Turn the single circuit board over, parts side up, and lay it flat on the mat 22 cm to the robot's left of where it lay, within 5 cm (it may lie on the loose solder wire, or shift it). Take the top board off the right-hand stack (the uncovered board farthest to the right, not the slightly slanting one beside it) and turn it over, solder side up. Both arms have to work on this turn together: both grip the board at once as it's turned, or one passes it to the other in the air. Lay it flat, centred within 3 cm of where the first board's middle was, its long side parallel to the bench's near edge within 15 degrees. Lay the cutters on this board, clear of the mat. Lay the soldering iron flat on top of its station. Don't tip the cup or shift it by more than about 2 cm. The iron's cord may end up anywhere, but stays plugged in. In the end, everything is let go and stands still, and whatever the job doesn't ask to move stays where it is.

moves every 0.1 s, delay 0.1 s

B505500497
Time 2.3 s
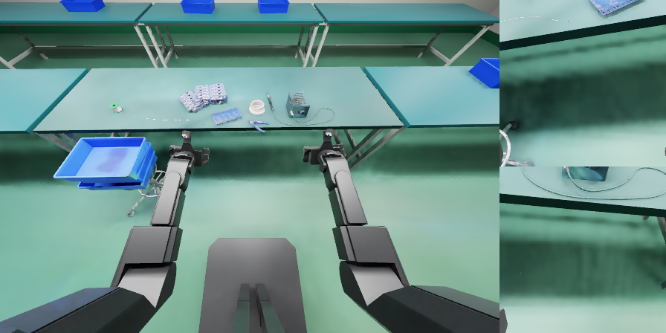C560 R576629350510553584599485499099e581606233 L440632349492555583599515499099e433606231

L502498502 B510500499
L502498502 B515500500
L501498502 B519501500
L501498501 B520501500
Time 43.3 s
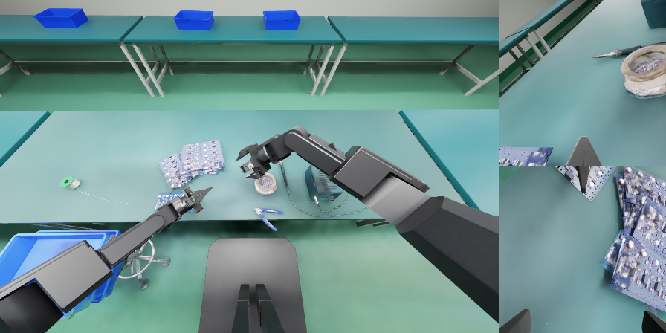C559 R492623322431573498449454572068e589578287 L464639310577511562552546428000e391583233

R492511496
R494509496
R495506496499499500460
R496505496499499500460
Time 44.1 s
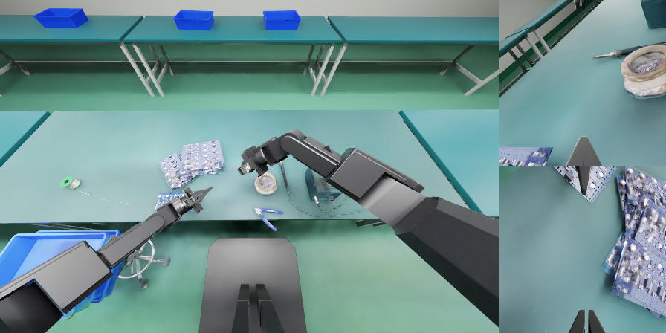C559 R490626321431572498449454572001e587579287 L464639310577512562552546427000e391583233

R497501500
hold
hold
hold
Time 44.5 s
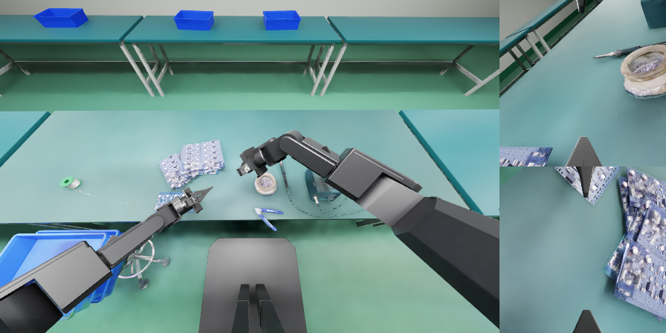C559 R490626321431572497448454572000e586579287 L464639310577512562552546427000e391583233

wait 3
R502497500500500500514 L499499501499499500514
R505495500500500500507 L499498501498497500506
R510488501500500501514 L497494502495493499509
R516483502501501501507 L495490503493490498500
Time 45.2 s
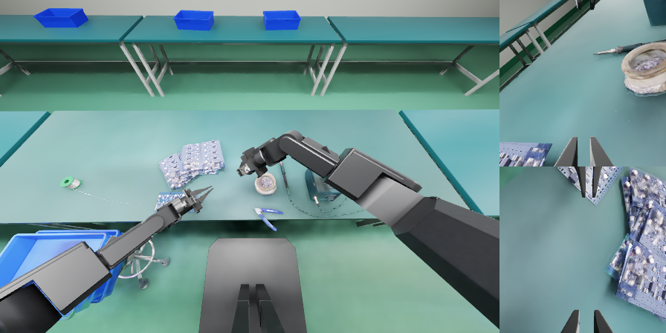C559 R490627320432573496448455572009e587579287 L463639310575514565554543428006e391582232

R523474504501501501523 L493485505492489499516
R529471505501501501519 L492482507491487499512
R529468508503501501528 L493480507491486498518
R529467508503501501519 L495481506491486497512
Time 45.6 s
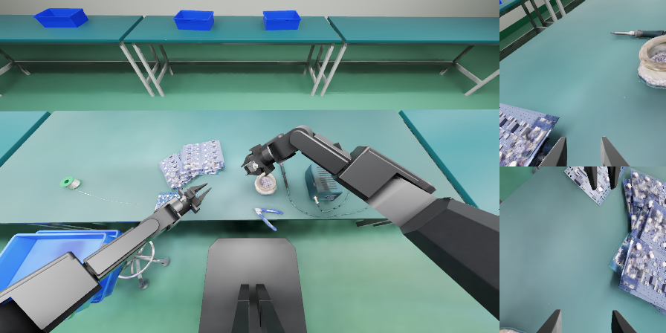C559 R497620320432573495448456573034e592577286 L460637311562525574567531433023e389581227

R525470506502501501522 L496484511491486497515
R522474505502501501513 L496487516491486498510
R516480504502500501511 L497491525491485498512
R513484504503500501505e515485502 L500495529491485496507
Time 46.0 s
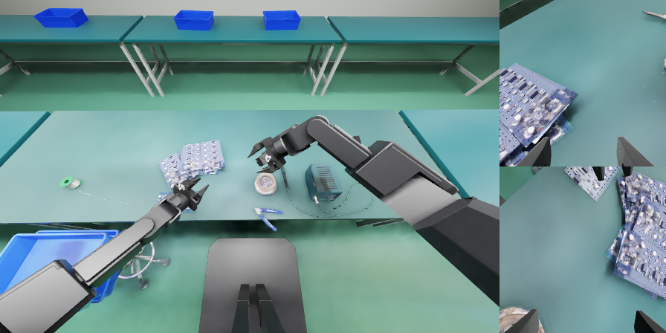C559 R504612321431573495448456573060e598574285 L456635314546539580580520444041e390581224

R509488504e512487503 L502497534492485496509
R509493502 L499494542494485498506
R505496499 L497496543493485498509
R504496499 L496500541491484497507
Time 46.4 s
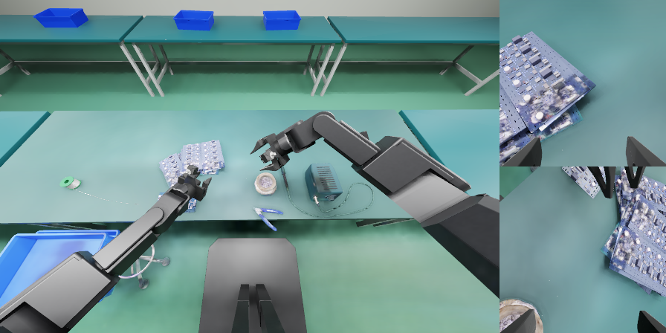C559 R506610322431572496449455573063e601571286 L456636322532550580589512457051e395587226

R504496499 L494501541491484498510
R504496499 L495500541491484498506
R504497500e506492503 L496500541491484498509
R503498500e505492503 L496501540491484498506
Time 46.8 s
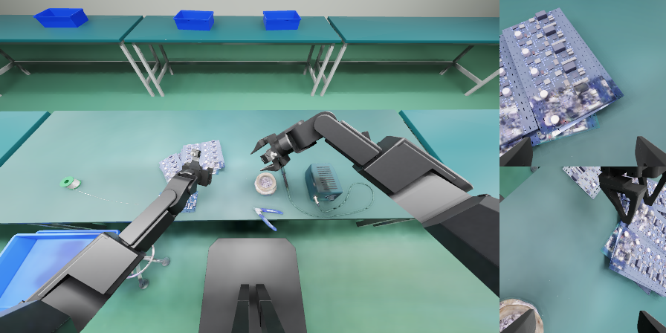C559 R506609321431572497449454573063e602570285 L454639335514565575598504478064e405594236

R503499501 L496502540491484498510
L495502540491484498507e532509537
L497500529495490499500
L497499526496491499506
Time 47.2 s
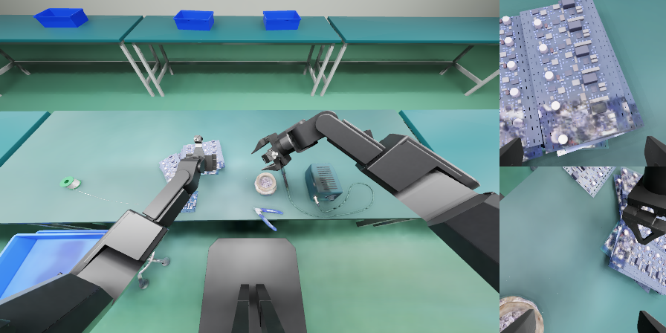C559 R507609321431573497448454572063e603569286 L453641347502575566600500498074e415598248

L494502523493490500506
L493499529495490500500
L501494524499494499500
L499498516498495500500
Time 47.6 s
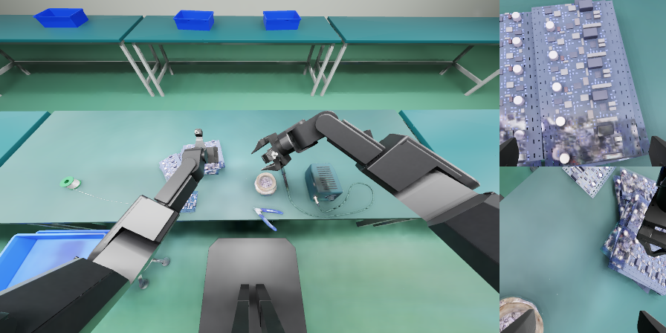C559 R507609321431572497448454572063e603569286 L452643353496580560600499509079e421598256

L496501514496494500500
L498497518498494500500
L500493520499495500500
L500496516498496500500
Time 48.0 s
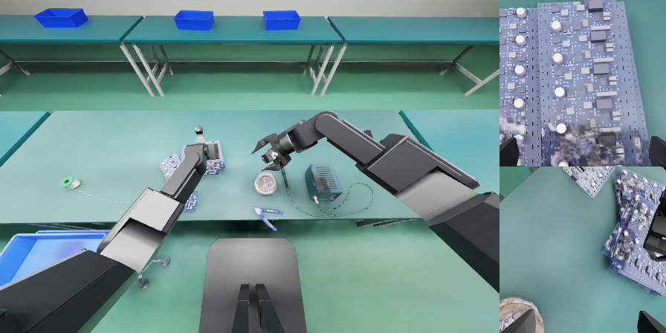C559 R507609321431572497448454572063e603569286 L451644356492583555599500515079e424597260

L499496513
L499496513500497500506
L499496514499496500506
L500495514499497500500
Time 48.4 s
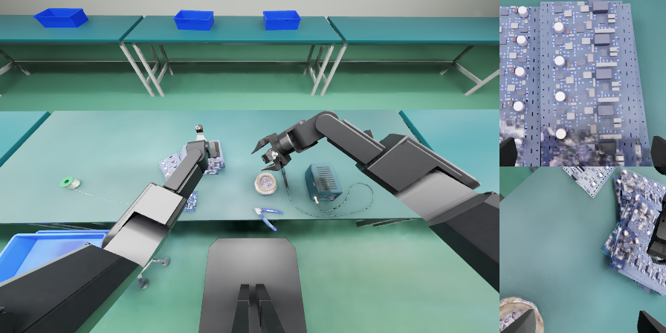C559 R507609321431572497448454572063e603568286 L450645358490585551598500519083e426597263

Re501496503 L501492512
Re501496503 L500494509
L500495508
L500494508
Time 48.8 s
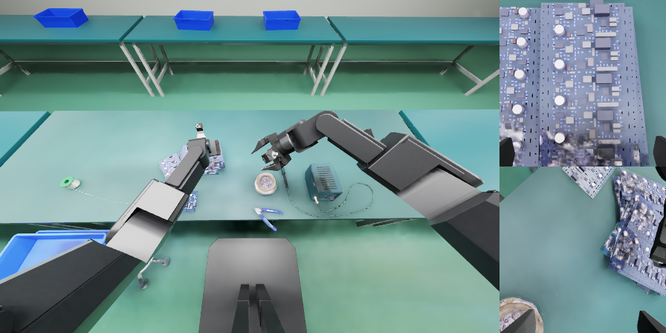C559 R507609321431572497448454572063e603568287 L450645359489586550598500520085e427596265

L500494508
L501494507
L500497504
hold
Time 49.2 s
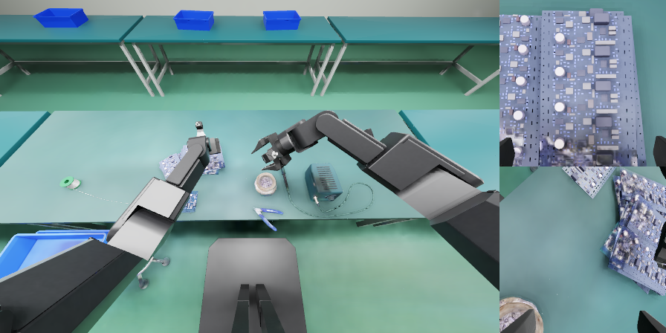C559 R507609321431572497448454572063e603568287 L450644361489585551598500521085e427596266

hold
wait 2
L501506501
L501513501
L501523499
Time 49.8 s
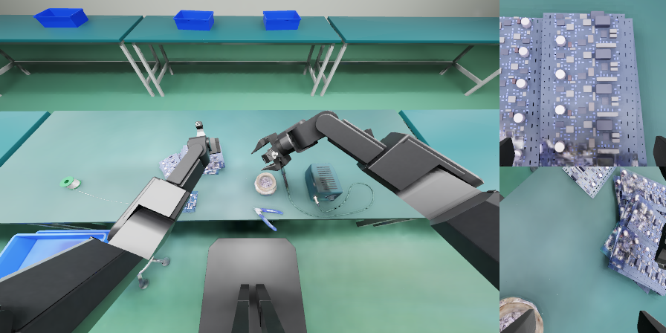C559 R507609321431572497448454572063e603567287 L450645361488585551598501521085e428596266

L500527498
L500526497498500499500
L500519498
L500514499
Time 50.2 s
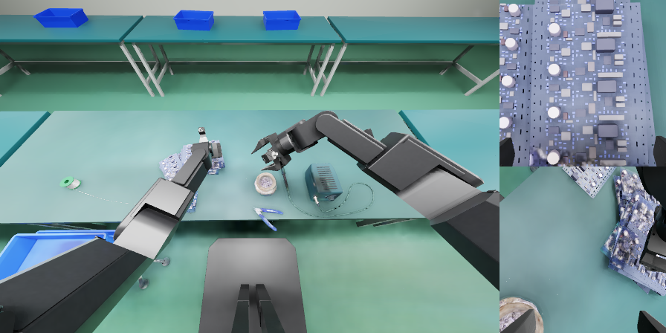C559 R507609321431572497448454572063e603567287 L450653361488585551598501520085e430597267

L501511500
L501511499
L501511498
L501510498
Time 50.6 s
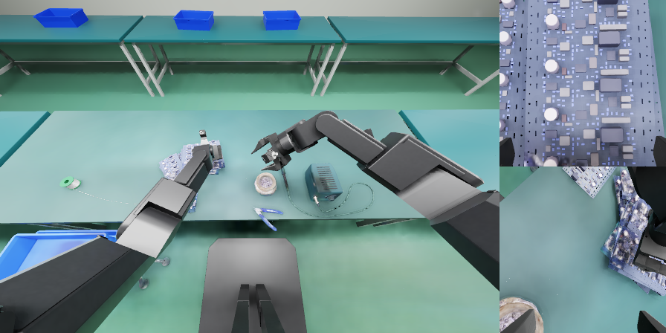C559 R507609321431572497448454572063e603567287 L450657362488585551598501520085e431597267

L501507499
L501506500
L501507500
L501505499
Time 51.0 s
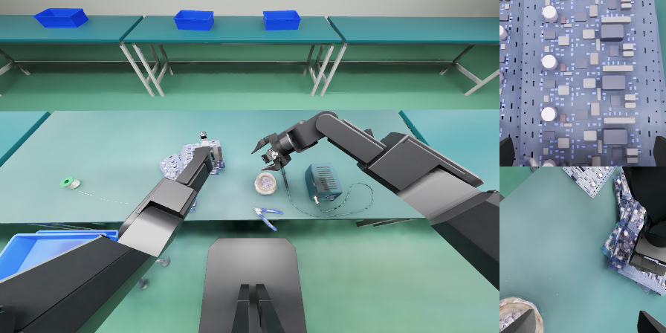C559 R507609321431572497448454572063e603567287 L450660362488585551598502520085e432597268

L501504498
hold
hold
hold
L501502499
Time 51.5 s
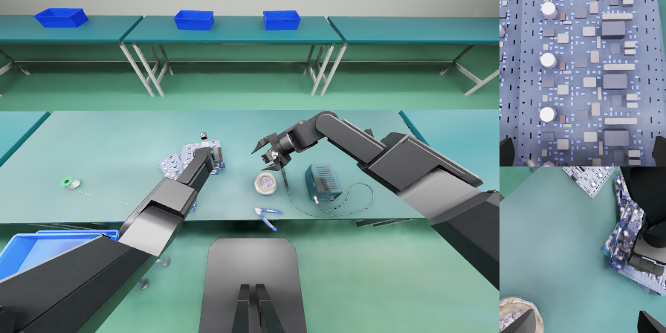C559 R507609321431572497448454572063e603567287 L450661361488585551598502521085e433597268

L500503500
L500505499
L500506500
L501506500
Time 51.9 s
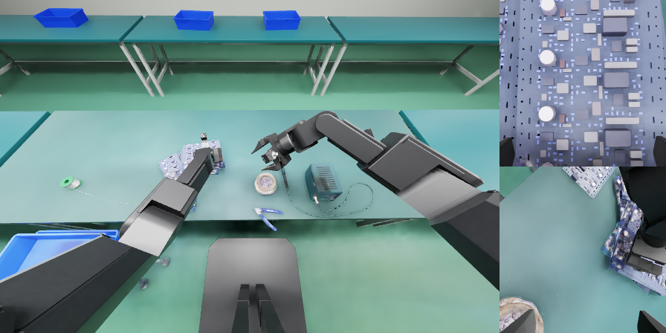C559 R507609321431572497448454572063e603567287 L450662361488585551598501521085e433597268

L501506500
L501506500
L500507500
L501507500
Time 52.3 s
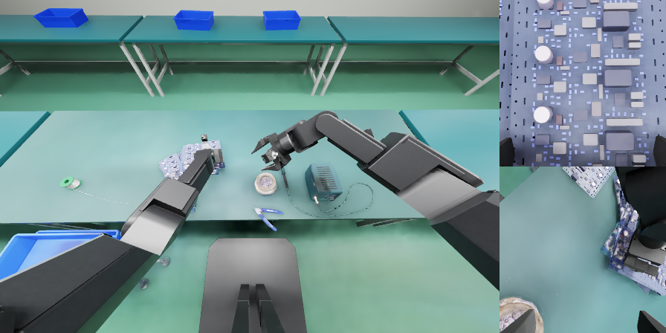C559 R507609321431572497448454572063e603567287 L450664361488585551598501521085e434596269

L500508499
L500500500500500500500
L500500500
hold
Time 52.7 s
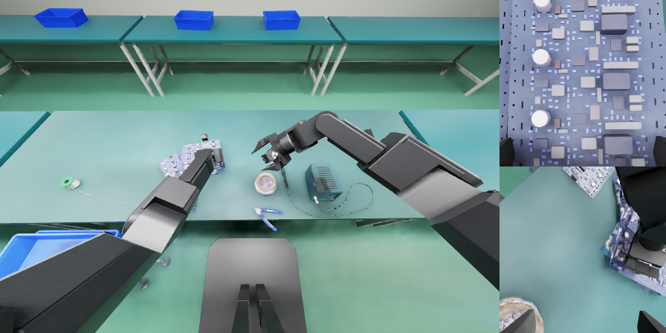C559 R507609321431572497448454572063e603567287 L450664363489585552598500520085e434596270

hold
L500500500501500500460
L500500500501500500460
L500500499500500500460
L500501499500500500460
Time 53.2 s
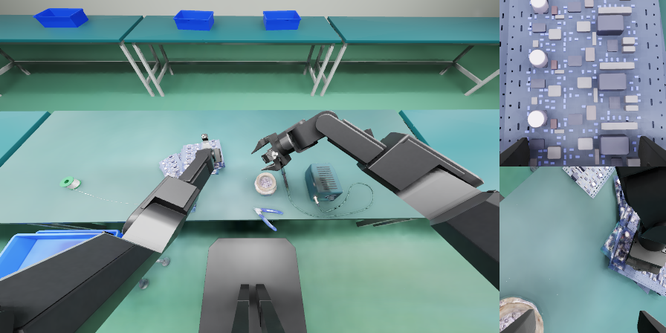C559 R507609321431572497448454572063e603567287 L451664363489584553598500520066e434596270

L500500500500500500460
L500500499500500500460
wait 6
L500497500
L500493500
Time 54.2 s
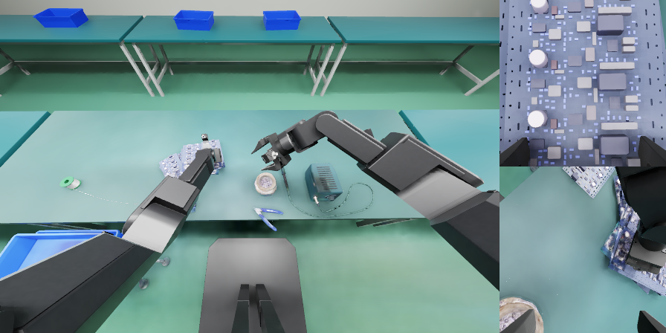C559 R507609321431572497448454572063e603567287 L451664363489584552598500520066e434596270

L501484502
L502478502
L502474500502502502490
L498473497502503505490
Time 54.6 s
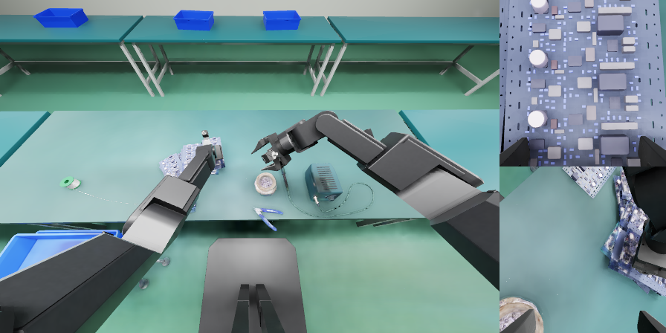C559 R507609321431572497448454572063e603567287 L453658364490585552598498521066e434596269

L499477493503504509490
L504480491504506512490
L510486486504508515490
L510488483505509517490
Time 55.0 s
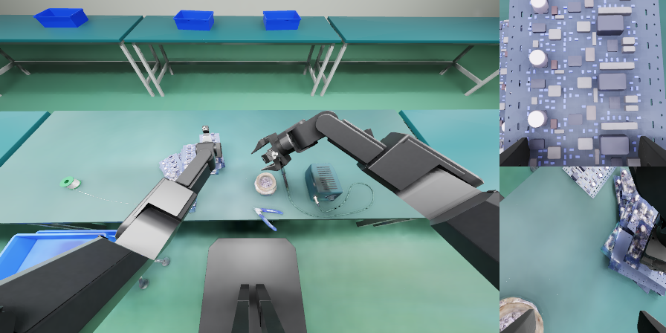C559 R507609321431572497448454572063e603567287 L453649362481581556598511517066e431597267

L510490482505509518490
L509490482505509518490
L510490483504509518490
R500500500 L510490482504509518490
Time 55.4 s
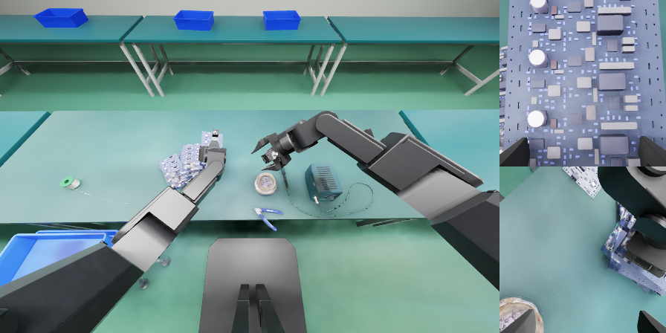C559 R507609321431572497448454572063e603567287 L456644356468570564593535508066e430598264

L510491482504508518490
R499500501 L509491481504508518490
L510493482504509518490
L508492482504509518490
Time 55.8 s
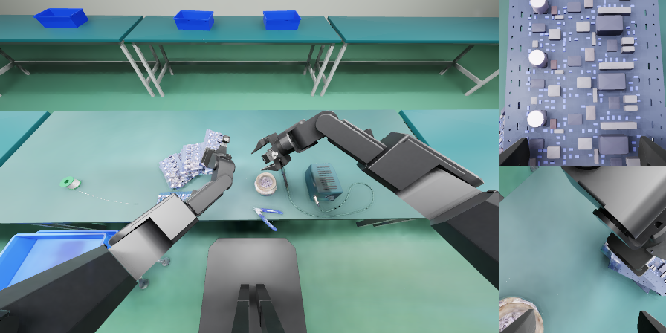C559 R507609321431572497448454572063e603567287 L460639350458556572582558502066e429598262

L508495481504508518490
L508496481504508518490e498504490
L509500481503508518490
L508503480503507518490
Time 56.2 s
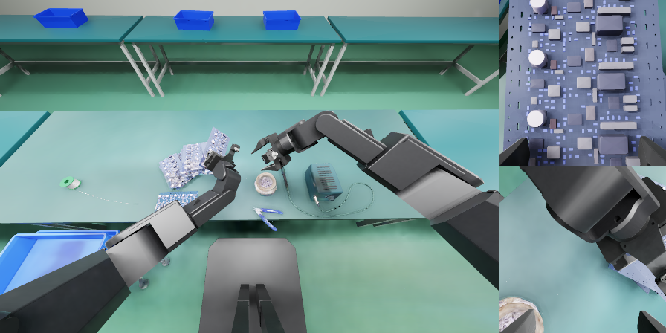C559 R507609321431572497448454572063e603567287 L463634344454538580564577500066e428599261

L508503481503508519490
L505507481502508520490
L504507481502507520490
L504507481502507520490
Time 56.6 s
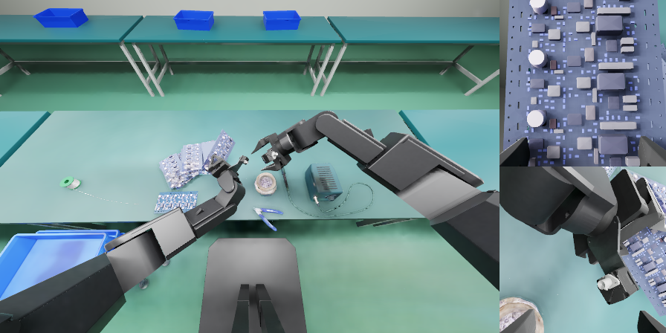C559 R507609321431572497448454572063e603567287 L467632339455523587546589501066e428599259

L506506481503507520490e498505485
L505506480503507520490e498505482
L503509479502506518490
L505504482503507519490
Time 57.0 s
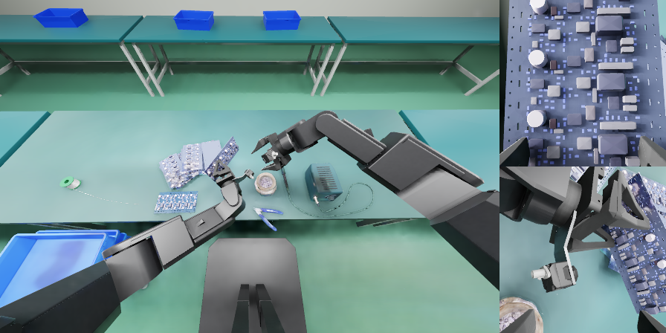C559 R507609321431572497448454572063e603567287 L471632333461505592520598503066e427600255

R500499500 L506502484504507520490
L505505482503507519490e496504483
L506506481503507519490e496505478
L502508478502504518490
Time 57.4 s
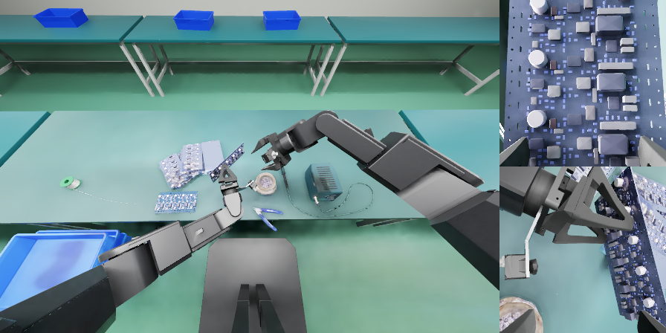C559 R507609321431572497448454572063e603567287 L476631326474487596491599511066e425601252

L506503482503506518490
R500500500 L505501484504507519490
R498500501 L505502484504507518490e492500485
R497502500 L506501484503507515490e494502482
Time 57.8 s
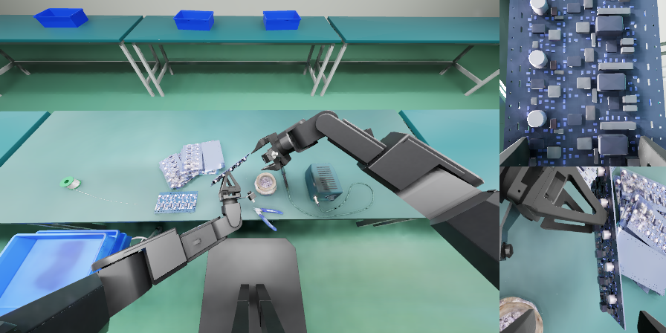C559 R507609321431572497448454572063e603567287 L479631320487476596467592519066e424601248

R493506500 L500503487501502509490
R489510499 L502499492502502506490
R485517498 L500498497501502503490
R483520497 L499499498e499501490
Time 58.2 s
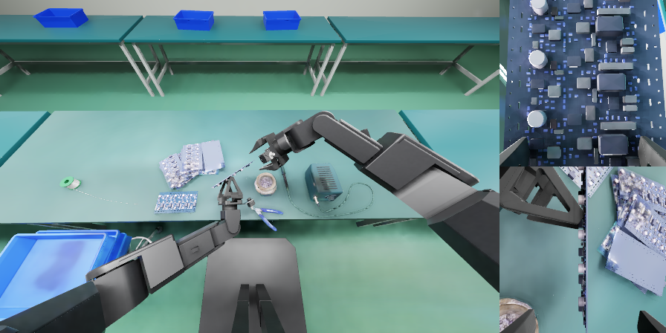C559 R505610322431572498448453571063e601568288 L480632317494473596457587522066e422602244

R481524495 L498498498e501502489
R481526494 L497500497
R482526493497500499500 L500500497
R484524494
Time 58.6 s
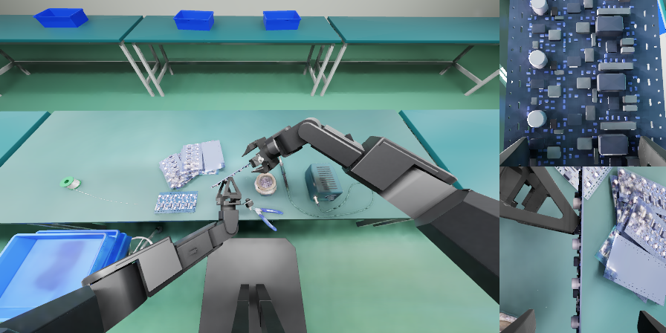C559 R498616322431572498448452571063e596571289 L479632316495473596455587522066e422602242

R487521495
R489518495 Le503503491
R492516495 Le504503490
R492514495 L499502499
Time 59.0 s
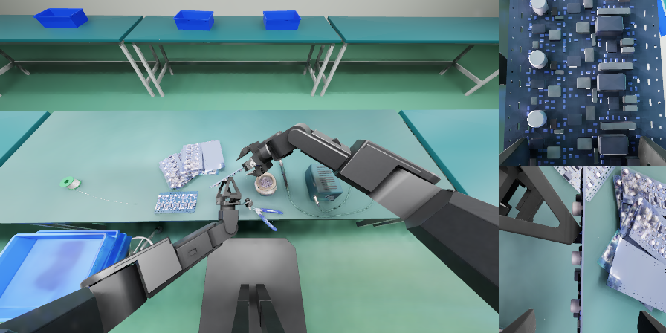C559 R493621322431573498448453571063e591573290 L479632316496472596455586523066e422602241

R493513494 L503499501
R493513494 L502499501
R495511495
R495511495
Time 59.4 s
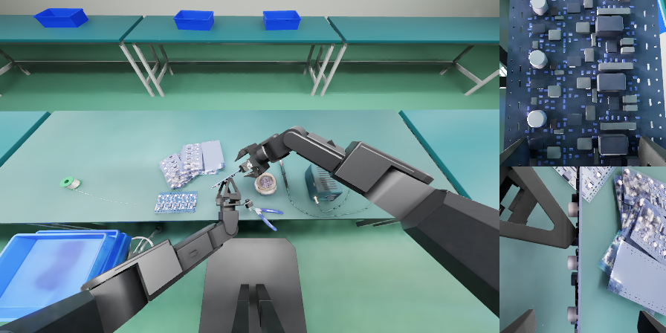C559 R491623322431573498448453572063e589574290 L479632316495473596455587522066e422602239

R495511495
R495510494 Le504502493
R496509494498500500460 Le503502494
R498507495498500500460 L498503498
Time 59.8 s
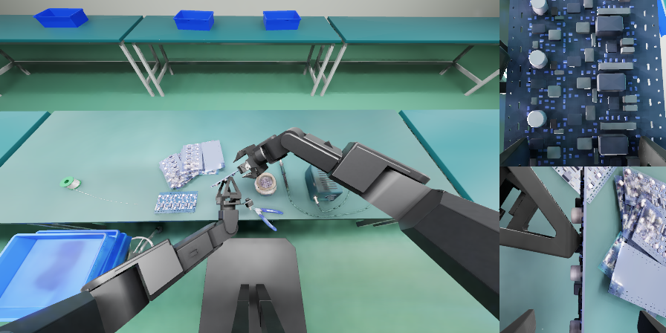C559 R490624322431572498448453572056e588575290 L479632317496472596455586523066e422603239

R499507495499500499460 L500502498
R499507495499500499471 L499502500
R498506495499500500488
R498504496
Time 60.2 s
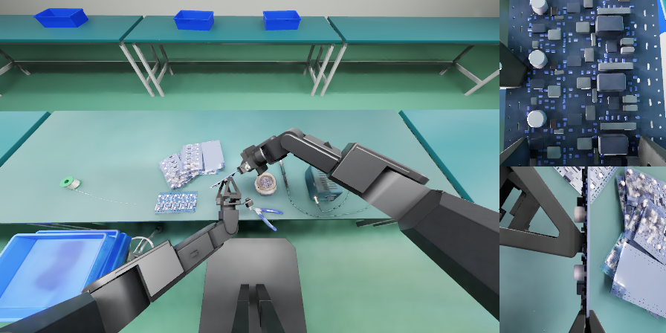C559 R490625322431573497448454572001e588575290 L479632316495472596455586523066e423603238

R498504497
R499502498
R499502498
R499501498
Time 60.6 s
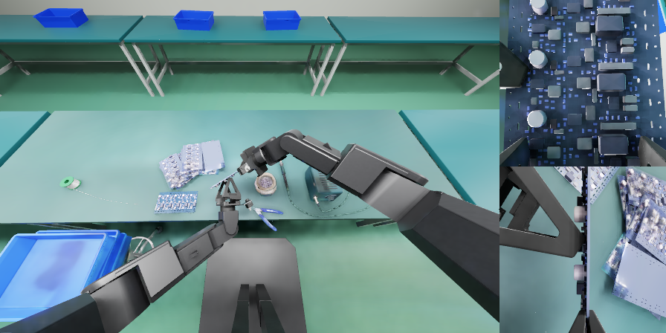C559 R490626321431573498449454572001e587576290 L479632316495473596455586522066e423603238

R499501498
R499501498 L501498501
R499501498
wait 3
L501499500501500500524
L501499500501500500524
L501499500500500500522
R502499502
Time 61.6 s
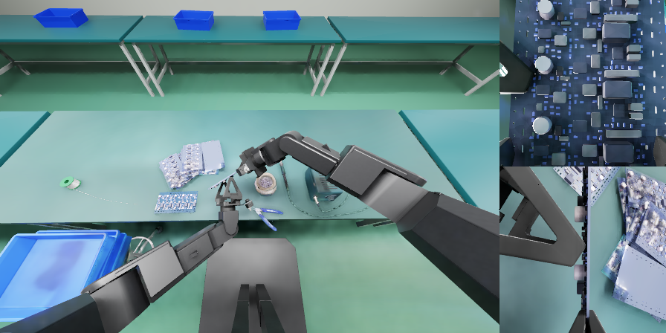C559 R489626321431572497449454572001e587576289 L479632316496473596456587523087e423603238

R503498503
R503498504 L498501500
R503498503 L499502500
R503498503 L499504494
R502499502 L499505488
R502499502 L497509475
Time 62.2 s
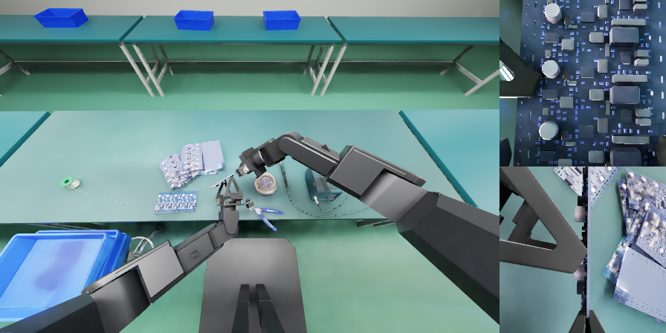C559 R489626320431572497449454572001e587576289 L479631316496472596456587524089e423603237

R502499502 L495513464
R502499502 L484513463498504501500
R502499502 L475507469498507501500
R501499502 L472503482499505503500e475489481
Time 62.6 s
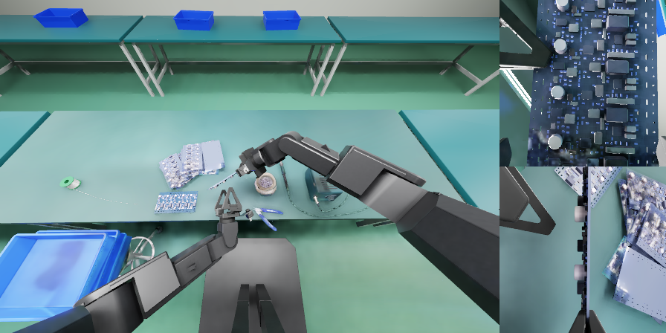C559 R489626320431572497449454572001e587576289 L479634306496472596458588524089e422603232

R501500501 L470500489499505502500e475488484
R501500501 L467497492499504499500
R501499501 L461494495500506500500
L466500496499503503500
